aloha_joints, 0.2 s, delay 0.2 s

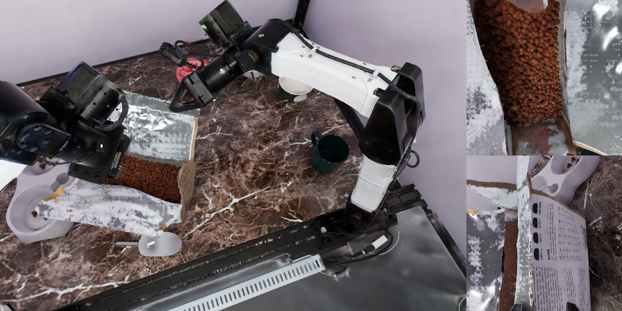R joints 36 105 96 -42 -47 9, 321 -47 260, -4 85 -52, 65 -38 -66, 31. L joints -58 108 125 -91 -6 -111, 223 85 276, 22 -18 -96, 79 -55 28, 28. Camera -72 -34 790, 41 -15 -90, -32 -95 1
[-1.006, 1.886, 2.184, -1.590, -0.097, -1.945, 0.30, 0.620, 1.824, 1.676, -0.727, -0.828, 0.151, 0.33]

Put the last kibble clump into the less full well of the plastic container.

[-1.083, 2.036, 2.196, -1.570, -0.087, -2.044, 0.29, 0.620, 1.824, 1.676, -0.727, -0.828, 0.151, 0.33]
